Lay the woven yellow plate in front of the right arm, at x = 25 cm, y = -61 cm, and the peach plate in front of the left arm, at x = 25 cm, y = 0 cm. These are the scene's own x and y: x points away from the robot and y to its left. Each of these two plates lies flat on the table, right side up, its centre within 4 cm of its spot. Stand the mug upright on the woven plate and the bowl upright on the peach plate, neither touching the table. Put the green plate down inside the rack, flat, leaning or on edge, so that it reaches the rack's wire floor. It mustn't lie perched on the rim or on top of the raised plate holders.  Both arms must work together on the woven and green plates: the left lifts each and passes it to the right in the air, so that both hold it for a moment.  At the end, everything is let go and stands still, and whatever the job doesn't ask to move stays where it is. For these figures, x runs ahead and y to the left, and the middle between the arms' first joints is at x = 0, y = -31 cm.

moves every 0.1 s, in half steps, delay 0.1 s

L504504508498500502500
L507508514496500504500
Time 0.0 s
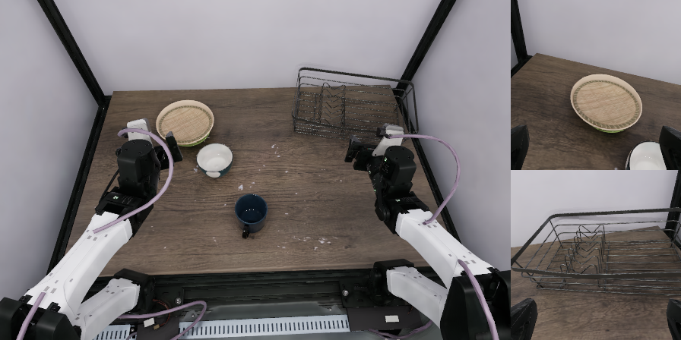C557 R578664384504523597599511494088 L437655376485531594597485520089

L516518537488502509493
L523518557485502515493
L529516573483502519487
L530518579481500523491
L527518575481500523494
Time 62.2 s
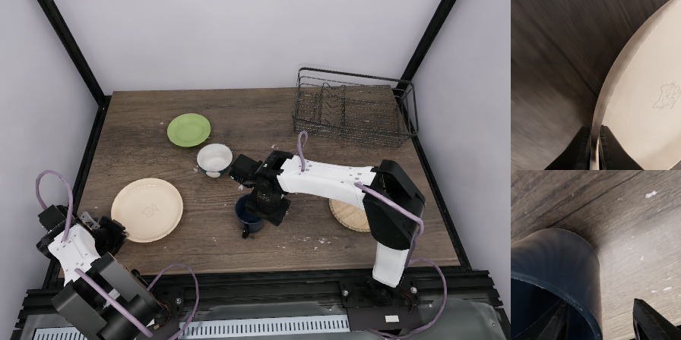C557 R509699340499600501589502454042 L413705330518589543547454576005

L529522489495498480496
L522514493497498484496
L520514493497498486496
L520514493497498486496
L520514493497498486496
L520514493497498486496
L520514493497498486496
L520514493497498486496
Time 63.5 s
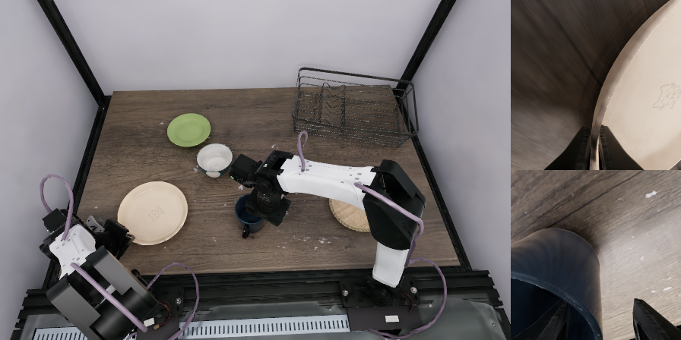C557 R509699340499600501589502454042 L416708329525588541543452576005

R500500500500500500460 L504500498498498498528
R500500500500500500460 L504500498498498498528
R500500500500500500474 L502502496498498498523
R502500498498500500493 L500504494
R502500498498500500493 L498506492494498500500
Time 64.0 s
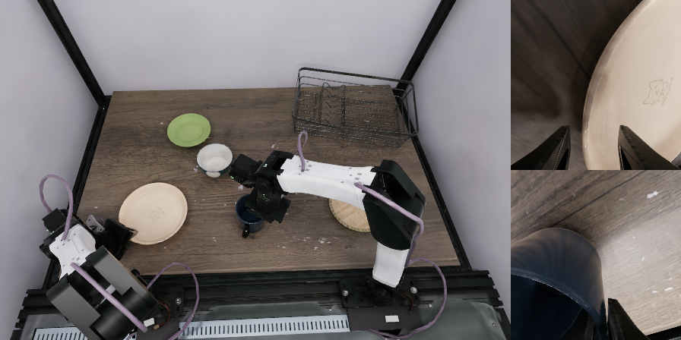C557 R509699340499600502589502454008 L417707330526586543542450575032

R500500498498500500493 L498506490494498502500
L497496488492498502500
L497486486492498502500
R500488498 L495460484492498502500
R500478498 L493432484492498502500
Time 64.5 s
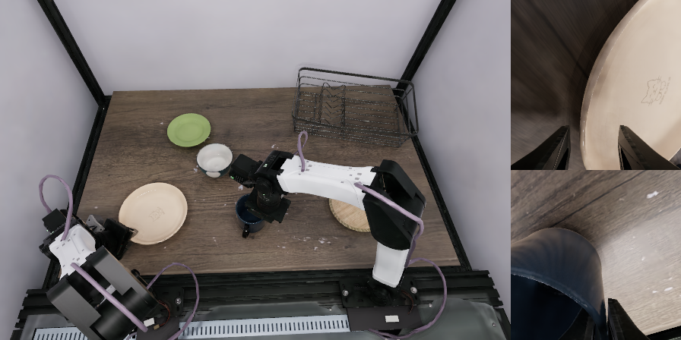C557 R509699340499600502589502454008 L417707330527586544542449575032

R500446498 L501420514498500500500
R500414500 L518424543502500494500
R520404507 L531454563505500488500
R537408514504500506493 L533476576507496484500
R563422515504500506493 L520492583509490484500
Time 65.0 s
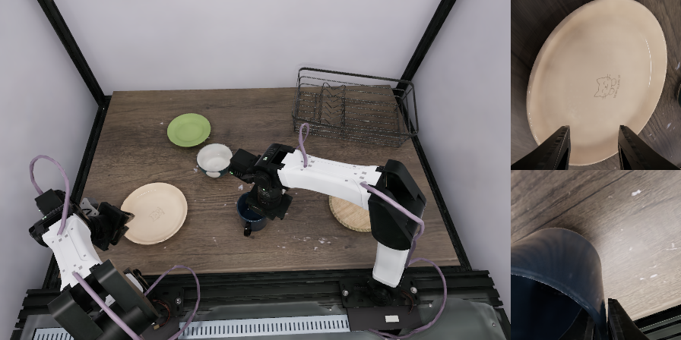C557 R511692340501600500589499454008 L419693337528583548543444571032

R557440513 L503494566508486492500
R565462513 L499492574512486495500
R574482511 L498490580514488497500
R587492514 L504494594516490495500
R565488515 L501496574512492497500
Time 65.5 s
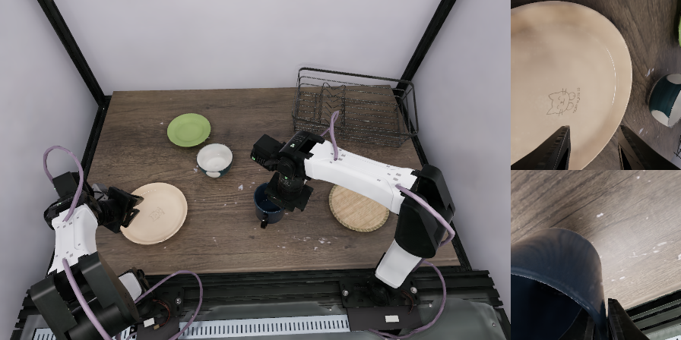C557 R524685342501600500588499452008 L423693350534577554537437568032

R561484515504494506493 L496492580516490497500
R563484515504492506493 L498488584518488499500
R579490518504492506493 L503490598520490497500
R561488521504494506493 L500490580516492499500
R559488519504492506493 L496486584518490499500
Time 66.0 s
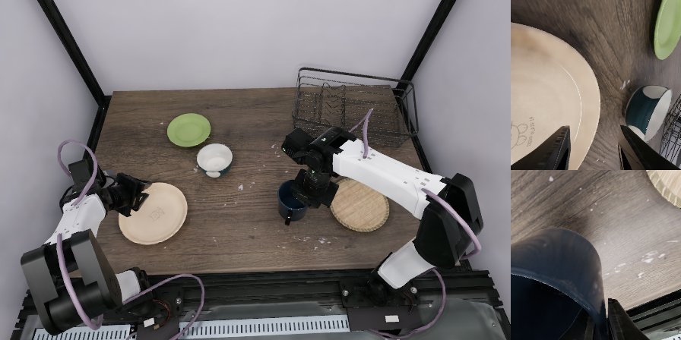C557 R537685344501600499587499451008 L425694361537572559532430564032

R561490517504490504493 L496480592522490499500
R577494516504490504493 L503476608526490497500
R563492515504494504493 L500478590522492499500
R561490517504492504493 L498474594524490499500
R563490515504490502493 L497470600526490499500
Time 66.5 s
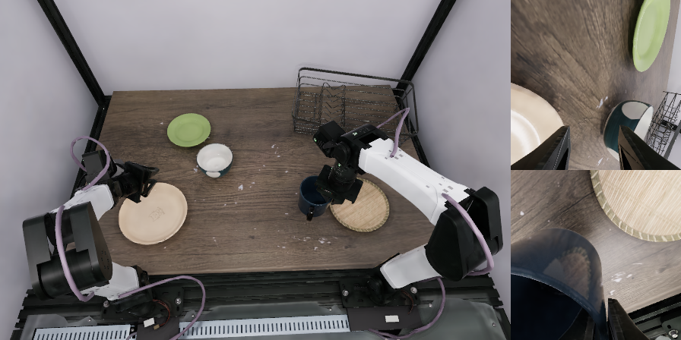C557 R553684347500600499587500450008 L428695375540564565526424559032

R579494516502490502493 L505472614528490497500
R565494513502492502493 L502474592524490499500
R563492513502490502493 L500474588524490499500
R565494513502488502493 L496472588524488501500
R579496514502488502493 L499476598524488501500
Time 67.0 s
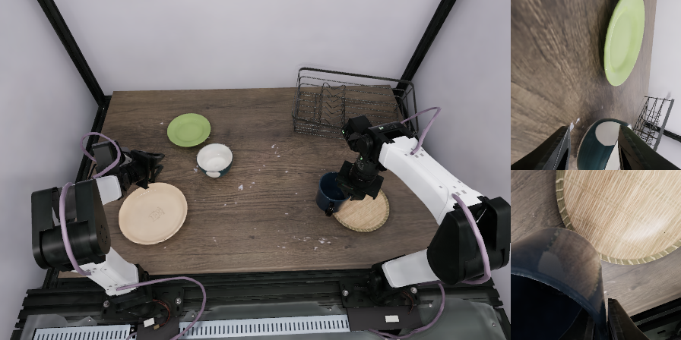C557 R566684350499600500587500451008 L431695388542556572521417552032

R566496509502490502493 L498480580520490501500
R564496509502488502493 L495488568518488503500
R564496511502486502493 L491492562516488505500
R577498514502488504493 L493498564516488505500
R573516513502492502493 L493502556512488507500
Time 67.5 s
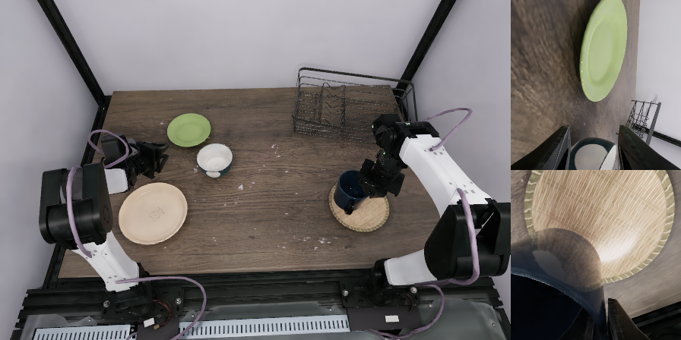C557 R580684352499600499587500451008 L433696398544549575518413546032

R551530514502490502493 L492500546512488507500
R529540515502488502493 L488494538510486508500
R515546517502490504493 L486490533510486508500
R511542521504492502493 L485488529508488508500
R505534522506494502493 L485488527508488508500
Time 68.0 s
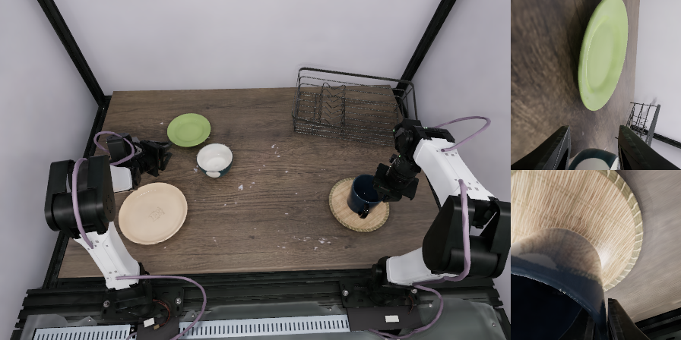C557 R589689351499600498588500452008 L434699401545547576517412544032

R501530522506496502493 L485490525506488508500
R501526520506496502493 L485490525506488508500
R501524518 L485492525506488508500
R501518516 L485492525506488508500
R501518516 L485492525506488508500
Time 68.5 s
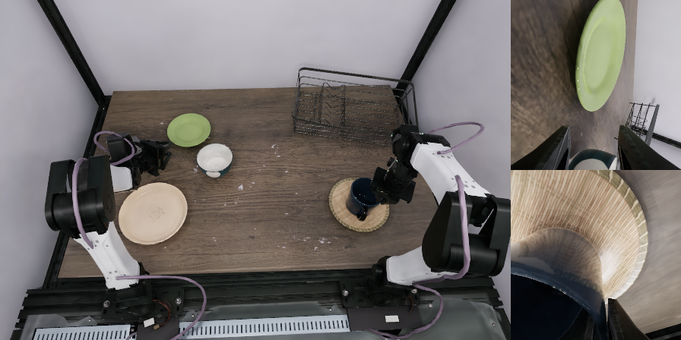C557 R590694351499600499589500454008 L434698401545547576517412544032

R501520516 L485492523506488508500
R501520514 L485490523506488508500
R501516512 L487492521506490508500
R501510514 L487494519504490508500
R501506514 L487494517504490506500
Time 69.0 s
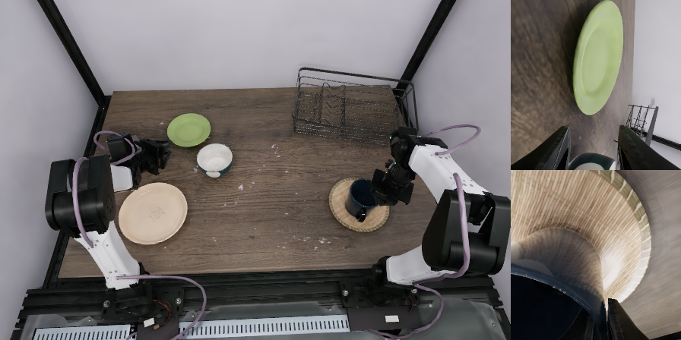C557 R590696352499600499589501454008 L433698402543546577518412543032

R501506512 L489494518504490506500
R499506512 L489496516502492506500
R499506512 L489496516502492506500
R499506512 L489496516502492506500
R499506512 L489498514502492506500
R499506512 L489500512502492506500
R500504510 L489500512502492506500
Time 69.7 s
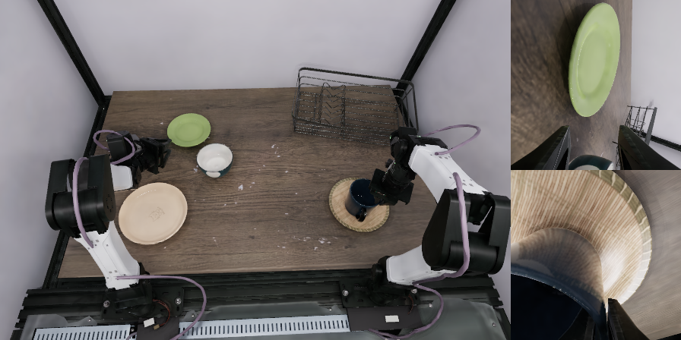C557 R590696352499600500589501454008 L433697403543546578518411542032

R500504510 L489500512502492506500
R500504510 L489500512502492506500
R500504510 L489500512502492506500
R500504510 L491500512502492506500
R500504510 L494498510502494504500
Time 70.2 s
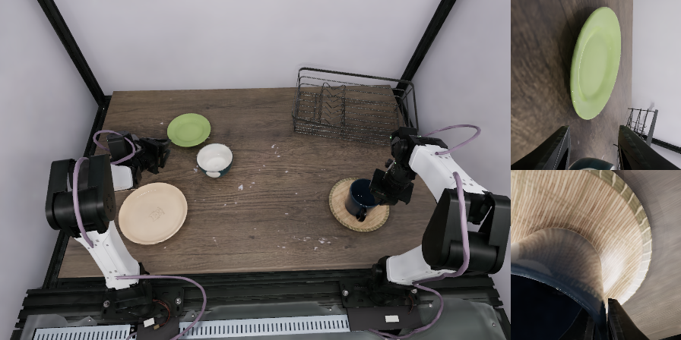C557 R590696352499600500589501455008 L433698403541546579518411543032

R500504508 L496496508
R500504508 L496496506
R500504508 L496496504
R500504508 L498496504
R500504508 L498496504
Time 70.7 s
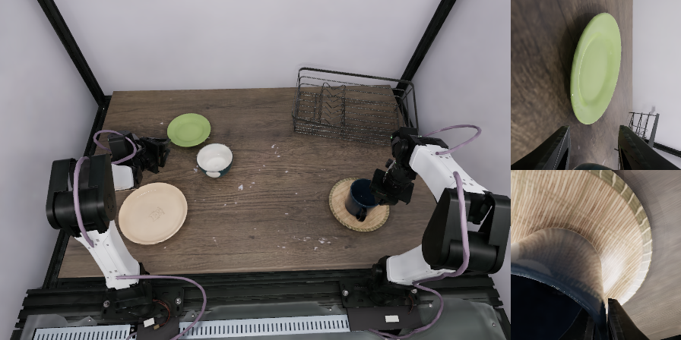C557 R590696352498600500589502455008 L432698404539547579519412543032

R498504508 L498496504
R498504508 L500496502
R498504508
R498504508
R498504508
R500504508500500502527
R500504508500502502527
R500502508500500502523
R502496504
R502492500
R504492500
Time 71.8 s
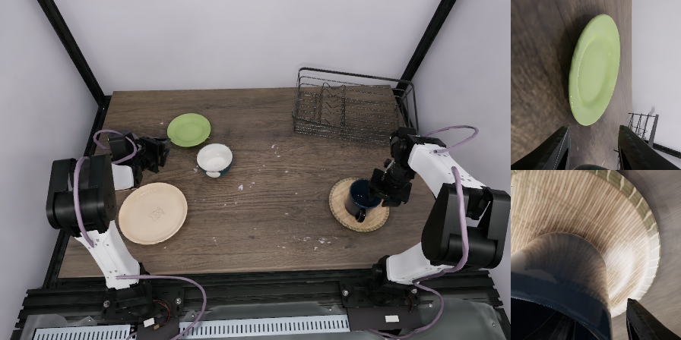C557 R589698353496600500589503455033 L432697404539547580518412543032

R504492498
R504480498 L500510502
R504468498 L504522504498500500500
R504438498 L508544508496500500500
R504412496 L510566508492500500500
R503414488 L508560508492498500500
R481416485502504506500 L505550512
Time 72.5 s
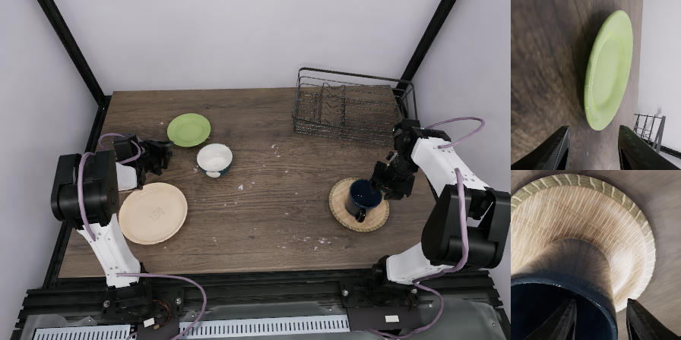C557 R590691357497600503589504455033 L434704405539549578518413545032

R459422482505506514500 L505536516498498500500
R449426484507506518500 L505528518
R432430495515510527507 L509522522
R416440502519510533507 L511524523
R424454501517510531505 L511524517492498500500
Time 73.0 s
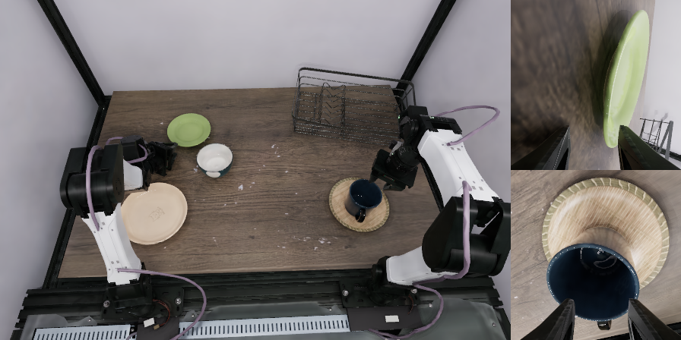C557 R585681358489599508588513454036 L435709408539548579519412545032

R420454506519512533500 L509522514492498500500
R415456514522514535500 L508520510492498500500
R425462515521514531500 L506520508492498500500
R419464514522514535508 L504514508494500500500
R417464516522514537508 L504510508
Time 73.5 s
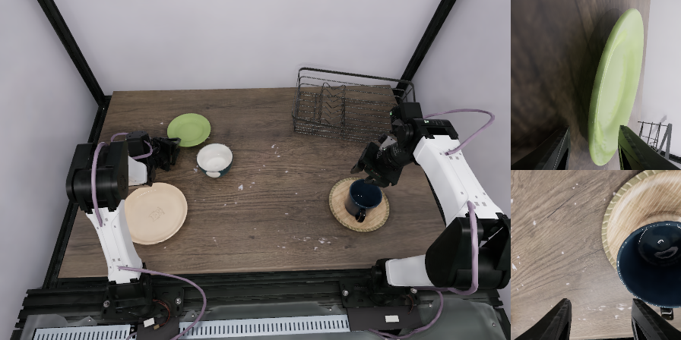C557 R570674361470593521581536454041 L437709413538547580519412543032

R425468515521512533505 L504510506496500500500
R419462520522512535500 L504508506
R417458524526514537500 L506512504496500500500
R427464521523514533500 L504510504
R423458522524514537508 L500512502
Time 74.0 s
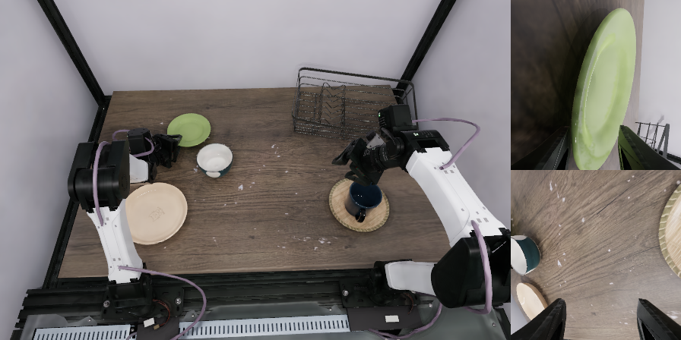C557 R556670364455583534570556455048 L438707416539546580519411541032

R421452530526514539508 L500514500
R429458527524512535505 L498514498
R423452528526512539500 L498514498
R420446532530514541500 L498512496
R429448529528514537500 L498514496
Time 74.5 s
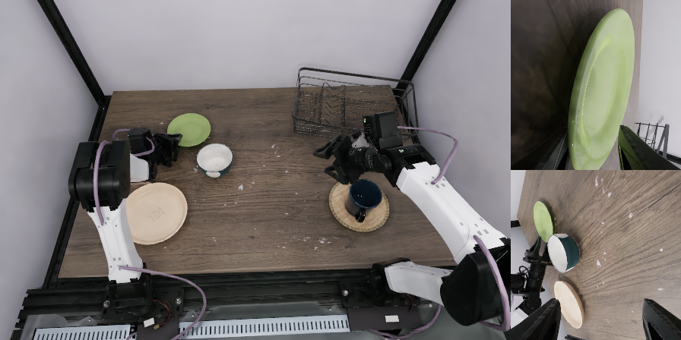C557 R543667368444569545556572459055 L438707416538545580519411541032

R431444529528514537507 L500514496
R442442533528516535507 L498514496
R446444532527516533505 L498512496
R459450526523514527500 L498512496
R465452522521514523500 L498514496
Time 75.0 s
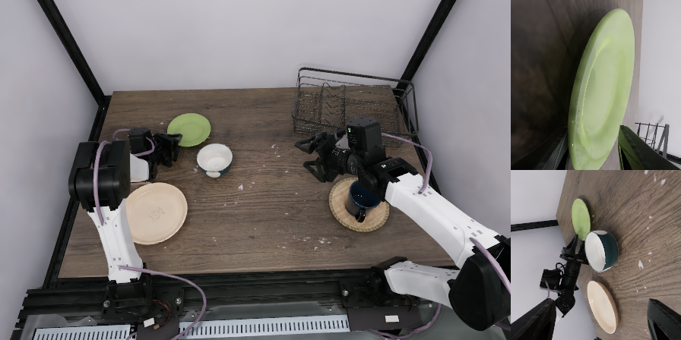C557 R531663371434553554540585466062 L438707416538545580519411541032

R473460521519514521500 L498514496
R475470517515512519500 L500514496
R479476515513510517500 L498512496
R481476515511510515500 L498514496
R483480513511508513500 L498512496
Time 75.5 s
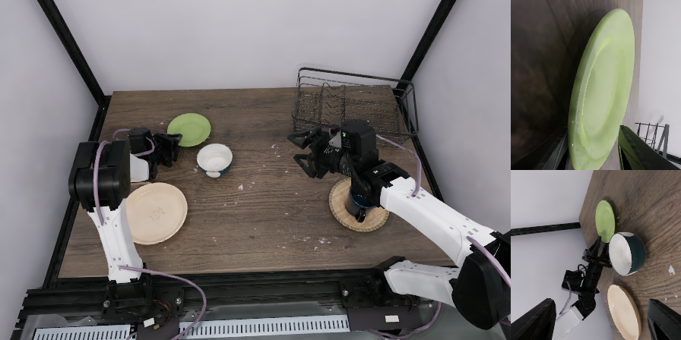C557 R525659373432542559531591471062 L438707416538545580519411541032

R484480509510508510500 L498514496
R484482509510508510500 L500514496
R486484507510508510500 L500514496
R492486506508506508500 L498512496
R498488506506506506500 L498514496
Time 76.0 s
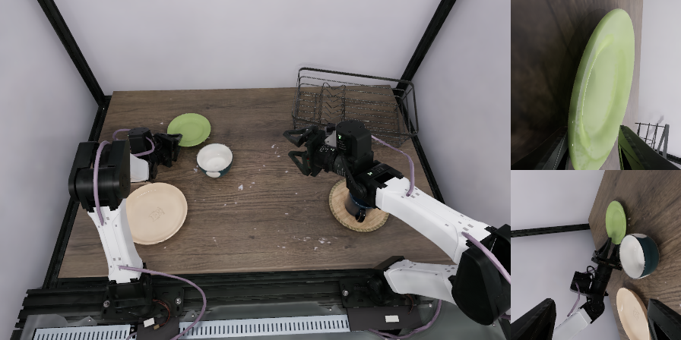C557 R522657374431537562527593474062 L438707416538545580519411541032

R498488504504506506500 L500514496
R500488504504506506500 L500512496
R500490504504506504500 L498514496
R500490502504506504500 L498512496
R500490502504506504500 L498512496
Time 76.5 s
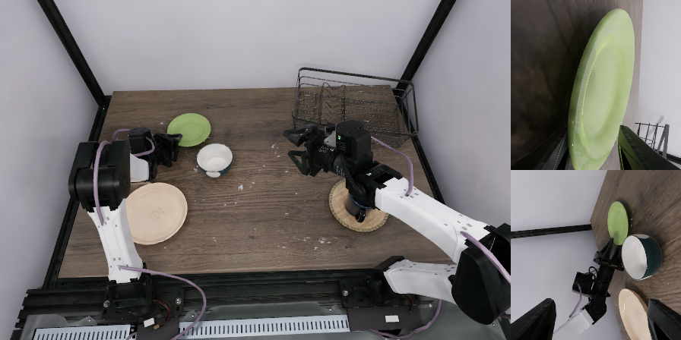C557 R522657375431536562526593475062 L438707416538545580519411541032

R498490502504504504500 L500512496
R498490502504504504500 L498514496
R498490502504504504500 L498514496
R498490500504504504500 L498512496
R498490500504504504500 L500514496
R498490502504504504500 L500514496
R498490500504504504500 L500512496
R498490500504504504500 L498512496
R498490500504504504500 L498514496
R498490500504504504500 L500514496
R498490500504504504500 L500512496
R500490500504504504500 L498512496
R500492500 L498514496
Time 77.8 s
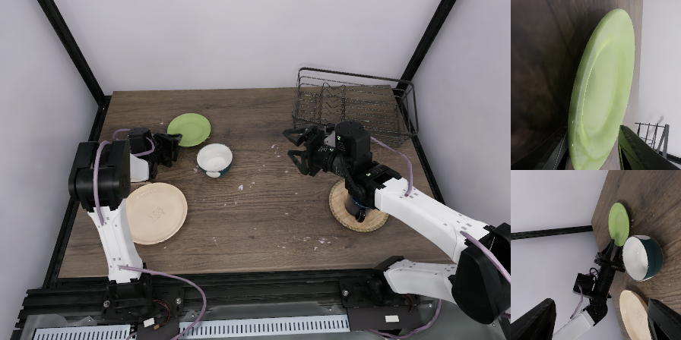C557 R522657375431536563525593475062 L438707416538546580519411541032

R502492500 L498514496
R502490500 L498512496
R502492500 L500512496
R500492498 L500514496
R500494498 L500512496
R500492498 L500512496
R502492498 L498514496
R502494498 L498512496
R502494498 L498512496
R502494498 L500514496
R502494498 L500514496
R502494498 L498512496
R502494498 L500512496
R500494498 L500512496
R500492498 L498514496
R500492500 L498514496
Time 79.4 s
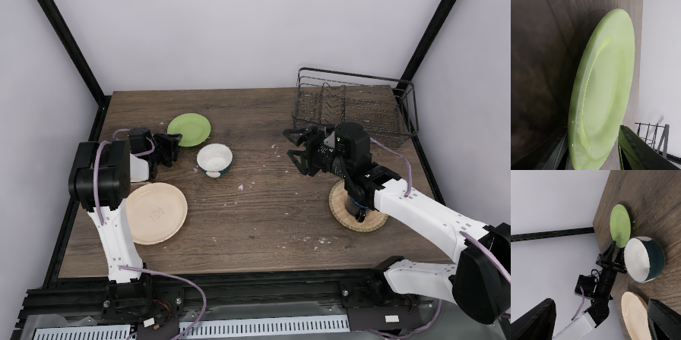C557 R522657375432535564524594475062 L438707416538546580519411541032

R500494500 L498512496
R500496500 L500512496
R500496500 L500512496
R500496500 L500512496
R500496500 L498512496
R500496500 L498514496
R500496500 L498512496
R500496500 L500512496
R500496500 L500512496
L498512496
L498512496
L498512496
L500512496
L500512496
L498512496
L500512496
L500512498
L498512498
L498512496
L500510496
L500510496
L500510496
L498510496
L500510496
L500510496
L500510496
L500510496496500498469
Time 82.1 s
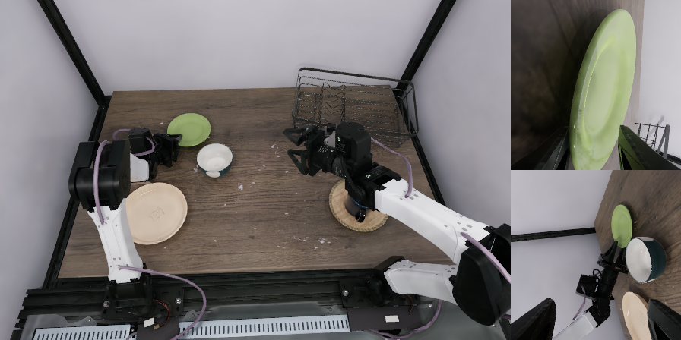C557 R522656375432534564524594475062 L438708416538546580519411542032

L500510496496500498469
L500510496496500500483
L498510496
L498510496
L500510496
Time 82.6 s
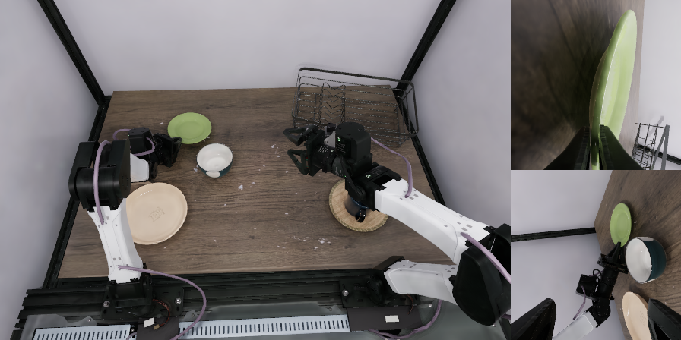C557 R522656375432534564524594475062 L438708416538546580519411542006

L500510496
L498510496
L498500494
L500490494
L500460492
L500432490
L503390484
L507352486502502500496
L517326487508506498496
L527322485510510498496
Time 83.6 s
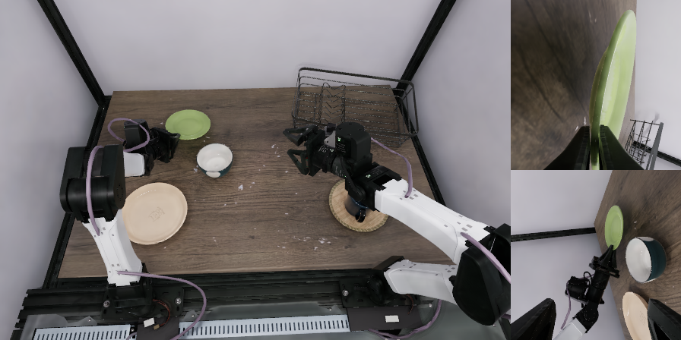C557 R522656375432534564524594475062 L438696415538549578519413545006

L550346468506514496496
L568372453502518494496
L585412440500520494496
L589436438500520494496
L587450440504518494496
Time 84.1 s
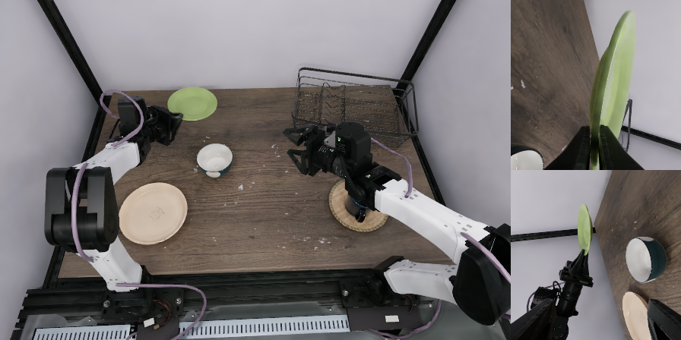C557 R522656375432534564524594475062 L448671411544544578521410539006

L583472438504516494496
L579486438504514494496
L577488441504512494496
L574480447510512494496
L574470449514510495496
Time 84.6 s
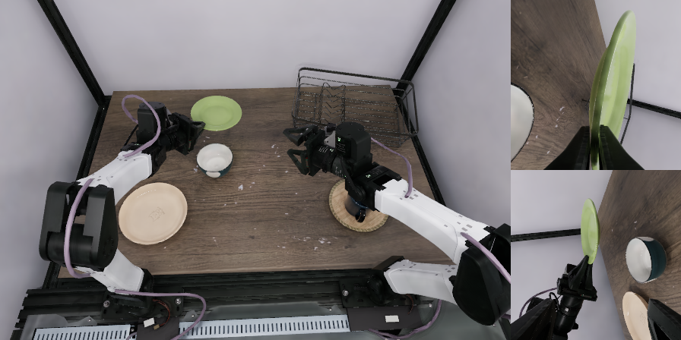C557 R522656375432534564524594476062 L466670400554545571523411539005

L572464451518510495496
L570462455518508493496
L560462463518508493496
L547464470518506493496
L535466478516504493496
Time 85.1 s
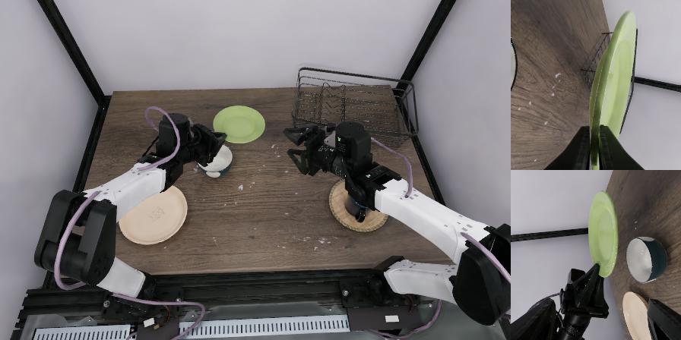C557 R522656375432534565524594476062 L480670391561543567525410535005

L527468481516504493496
L523466483516504493496
L519466485516504495496
L517466487516504495496
L515464487514504493496
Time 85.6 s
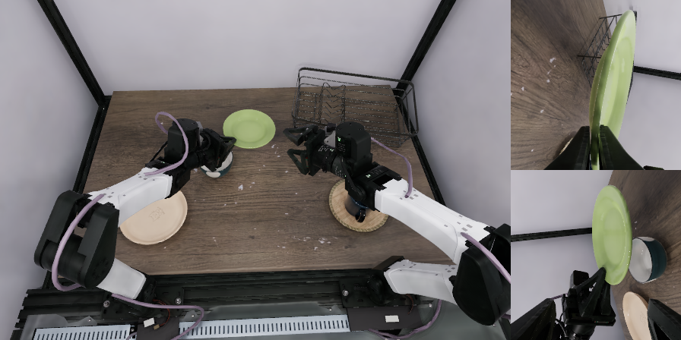C557 R522656375432534565524594476062 L487670387564541565526409532005

L509466488514502495496
L509468488514502495496
L511468486514504495496
L511470488514504493496
L504470490512502495496
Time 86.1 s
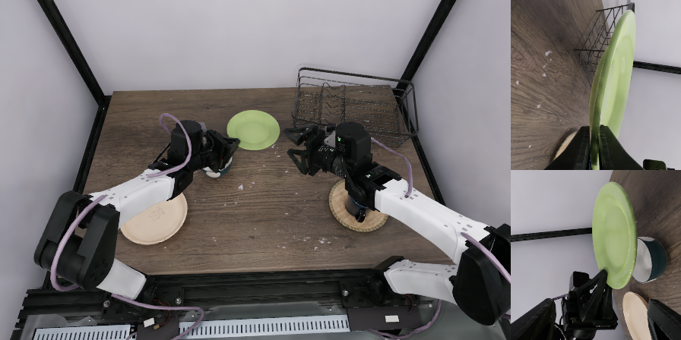C557 R522656375432534565524594476062 L490670385566540564526408530005

L500470494512500495496
L498470496512500495496
L498470496512500495496
L498470494512500495496
L498470494512500495496
L498470494512500495496
L498470494512500495496
L498470494512500495496
L498470494512500495496
L498470494512500495496
L498470494512500495496
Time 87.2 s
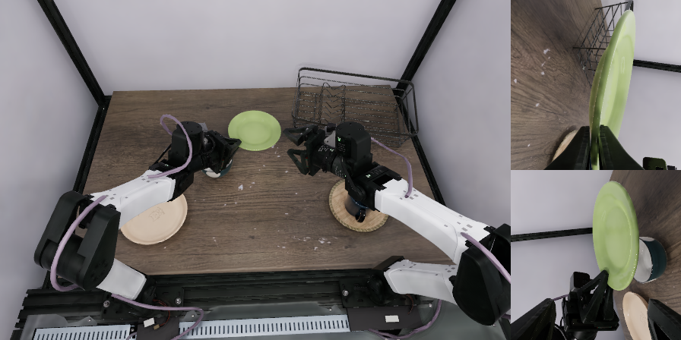C557 R522656375432534565524594476062 L490669385567539564525408529005

L500472496510500496496
L500476498508500496496
L500480498508500496496
L498480500506500496496
L500480498506500496496
L500482498506500496496
L498482500508500498496
L498482500508500498496
L498482498508500498496
L498482498508500498496
L500482498506500498496
L498482498506500496496
L500482498506500498496
R498506504 L500482498508500498496
R494514508502500500500 L498480498508500498496
R485530517504500502500 L498482498508502498496
R477548529506500504500 L498482500508500498496
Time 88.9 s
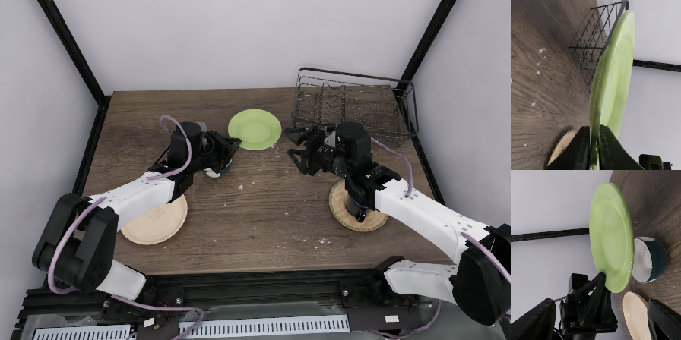C557 R522656375431533565523594476062 L491668384567537564525407528005

R481550525 L498482500506500496496
R481554525 L498482500508500498496
R481542523504500504500 L498482500508500498496
R479534523506500504500 L498482500508500498496
R479534521504500502492 L498482500506500498496
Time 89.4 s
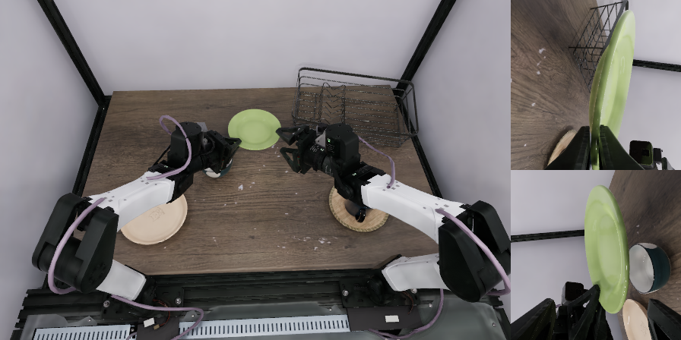C557 R517662381431531565522595478062 L491668384567537564525407528005

R481528517502502502492 L498482500506500496496
R483520515502502502494 L498482500506500496496
R485516515 L498482500508500498496
R487510515 L498482500508500498496
R487504517502502502491 L498482500508500498496
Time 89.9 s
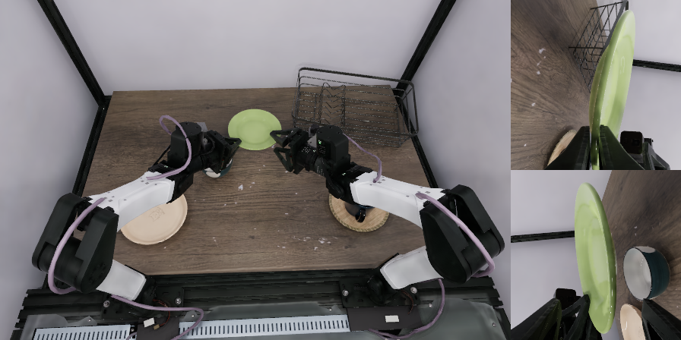C557 R514666383431531565522595478054 L491668384567537564525407528005

R485500519504502502491 L498482500508500498496
R487500515504502502494 L498482500508500496496
R491502512 L498482500506500496496
R496502508 L498482498506500498496
R496500508 L498482498506500498496
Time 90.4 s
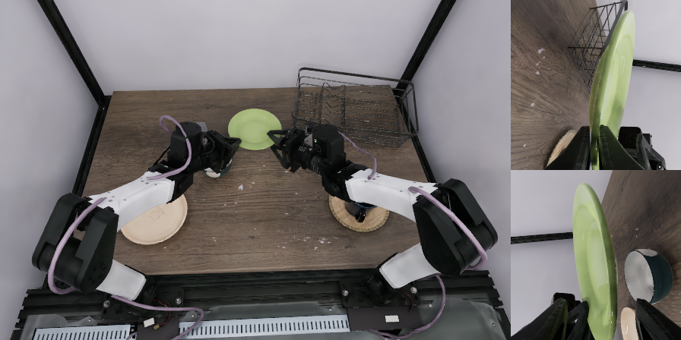C557 R512667385431531565522595479046 L491668384567537565524407528005

R498500506 L498482500506500498496
R498502506 L498482498506500498496
R496502506 L498482498506500498496
R496502506 L498484498506500498496
R498502506 L498482498506500498496
R498502506 L498482498506502498496
R498502506 L498482498506502498496
R498502506 L498484498506500498496
R498502506 L496484500506500498496
R498502504 L496484500506500498496
L498482500506500498496
L498482500506500498496
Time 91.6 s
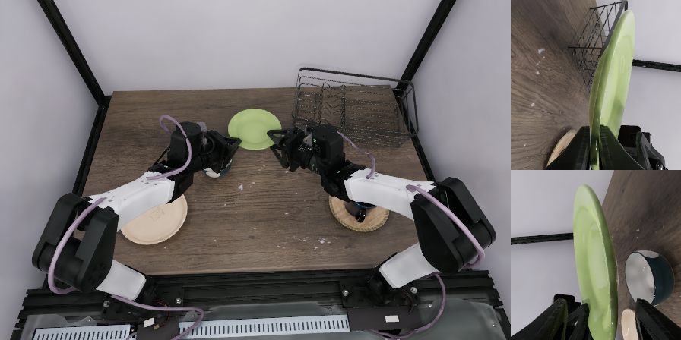C557 R512667385431530566522595479046 L491668384567537565524407528005

L496482500506500498496
L496482500506500498496
L496484500506500498496
L498482500506500498496
L496482500506500498496
L496482500506500498496
L496484500506500498496
L496482500506500498496
L496482500506500498496
L498482500506500498496
R500506502498498500494 L498484500506500498496
R498510502498498500494 L498482500506500498496
